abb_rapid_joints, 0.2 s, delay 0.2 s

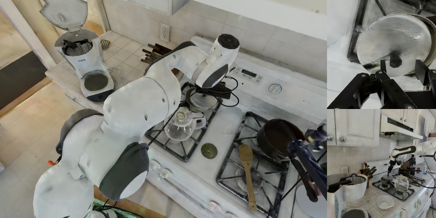R joints -21 25 -2 -82 9 120 -32, 698 -260 150, 23 4 -97, -11 99 1, 49. Camera 133 -242 779, 52 19 -83, 35 -94 0
MoveAbsJ [-21.1,25.4,-1.8,-81.9,9.5,119.6,-31.7], vmax, fine, tool0;
g_MoveTo 49.2;

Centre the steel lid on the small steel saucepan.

MoveAbsJ [-20.9,27.6,-1.6,-82.8,9.8,123.9,-32.0], vmax, fine, tool0;
g_MoveTo 48.5;
